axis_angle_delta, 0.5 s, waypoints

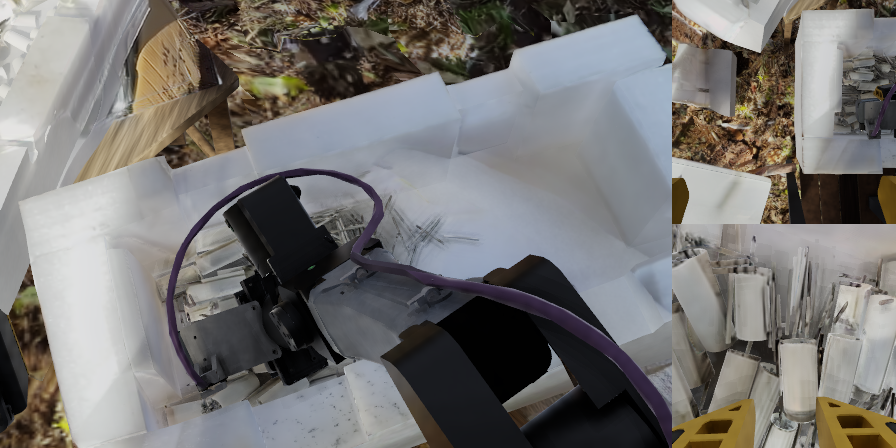R 352 -25 48, 27 24 -93, 94 12 31, 27. L 279 193 378, 47 -1 -88, 0 -100 2, 93. Camera 67 8 887, 40 -14 -91, -33 -94 0

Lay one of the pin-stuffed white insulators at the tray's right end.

right position: 1.1 0.4 -1.1; rotation: -0.04 -0.45 -0.89 1.8; gripper: 2.7
